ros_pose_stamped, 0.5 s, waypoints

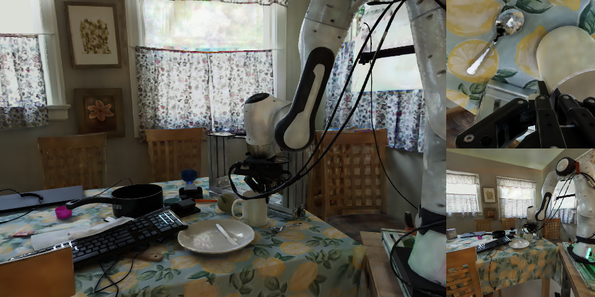R 421 -244 86, -2 -31 -95, 100 -8 1, 7. Camera 259 703 416, 30 -94 -17, -95 -30 -3
pose: {position: {x: 0.4207, y: -0.2444, z: 0.0862}, orientation: {x: 0.725, y: 0.671, z: -0.113, w: 0.109}}
gripper: {position: 0.0066}

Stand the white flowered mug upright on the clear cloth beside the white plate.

pose: {position: {x: 0.4213, y: -0.2463, z: 0.0802}, orientation: {x: 0.725, y: 0.671, z: -0.115, w: 0.106}}
gripper: {position: 0.0032}
